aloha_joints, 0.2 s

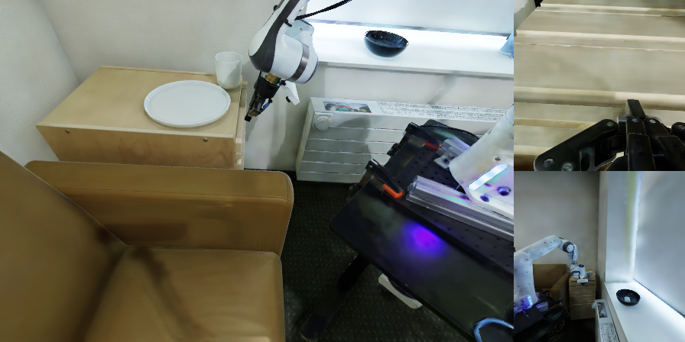R joints -9 58 20 -108 33 181 -80, 639 106 -29, 28 28 -92, -70 71 0, 0. Camera 103 627 484, 46 -51 -72, -70 -72 6
[-0.165, 1.010, 0.344, -1.882, 0.568, 3.164, -1.398, 0.00]

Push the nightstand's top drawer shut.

[-0.167, 1.009, 0.356, -1.878, 0.568, 3.166, -1.398, 0.42]
